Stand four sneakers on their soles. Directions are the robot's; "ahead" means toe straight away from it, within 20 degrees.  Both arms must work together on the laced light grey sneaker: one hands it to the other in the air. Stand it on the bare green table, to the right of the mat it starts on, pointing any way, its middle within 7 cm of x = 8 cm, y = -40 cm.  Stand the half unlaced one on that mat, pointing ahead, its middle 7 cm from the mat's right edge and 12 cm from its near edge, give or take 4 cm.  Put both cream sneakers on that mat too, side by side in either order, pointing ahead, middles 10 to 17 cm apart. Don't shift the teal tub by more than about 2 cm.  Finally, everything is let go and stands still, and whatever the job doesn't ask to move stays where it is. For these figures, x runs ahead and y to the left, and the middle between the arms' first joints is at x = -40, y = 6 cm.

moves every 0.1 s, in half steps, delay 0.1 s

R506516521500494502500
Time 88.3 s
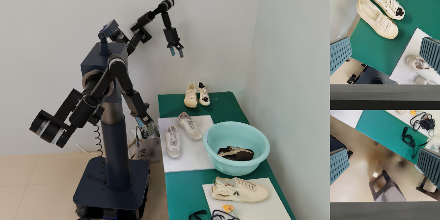C535 R477717519532595499553481417086 L520732742531595496555479419086

R515532545498486504500
R522552572497476508500
R528568592497470512500
R530574599497468512500
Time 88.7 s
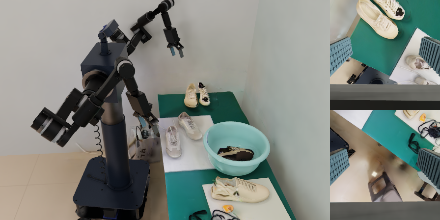C535 R481725530528596502564483425086 L520732742531595496555479419085

R531576603495468513500
R529578604495468513500
R527578604495468513500
R527578606493468511500
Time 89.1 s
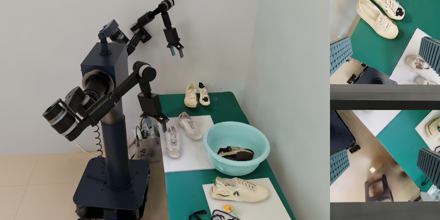C535 R488741551519598505581487443086 L520732742531595496555479419085

R529578606493466511500
R527578604493466511500
R527578606491468511500
R527578608491468511500
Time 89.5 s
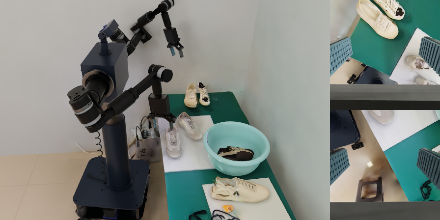C535 R495757573511599503593491464086 L520732742531595496555479419085

R525578608491466509500
R525578606491466509500
R525578608491468509500
R523576606491470507500
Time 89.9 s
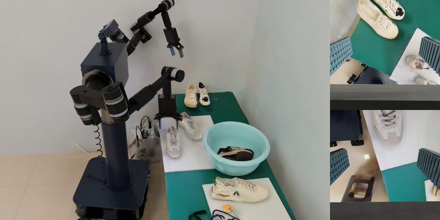C535 R502773595504600497599496488086 L520732742531595496555479419085

R521572602491470507500
R512556579492478505500
R506540558496486502500
R501520530498492502500
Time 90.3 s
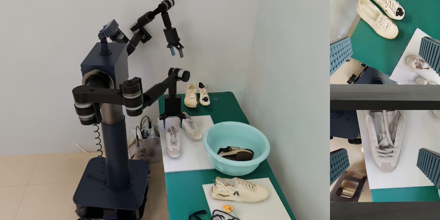C535 R507785612501600492600499505086 L520732742531595496555479419085

R497506510
R496502504
R497502506
R497502506
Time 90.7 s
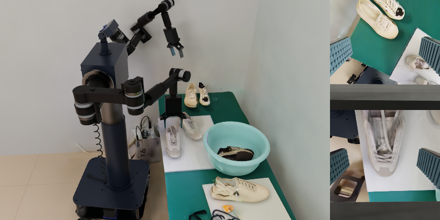C535 R508787615501600491600500508086 L520732742531595496555479419085

R496502504
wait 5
R500526498
R502550498
R500562498
R500566496500498498500
R500558496
